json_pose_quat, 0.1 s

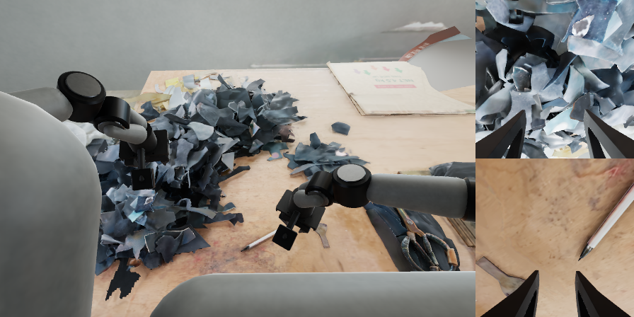R 370 -95 56, 1 -2 -100, 55 83 -1, 31. L 476 270 192, 26 7 -96, -17 98 3, 52. Base. Camera 64 58 628, 70 -1 -72, -1 -100 0
{"right": {"position": [0.370, -0.095, 0.056], "rotation": [0.010, 0.289, 0.957, -0.007], "gripper": 0.031}, "left": {"position": [0.476, 0.270, 0.192], "rotation": [0.135, -0.085, 0.987, 0.024], "gripper": 0.052}, "base": [0.000, 0.000, 0.000]}

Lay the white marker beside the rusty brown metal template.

{"right": {"position": [0.369, -0.074, 0.054], "rotation": [0.008, 0.355, 0.935, -0.006], "gripper": 0.032}, "left": {"position": [0.477, 0.270, 0.192], "gripper": 0.053}}
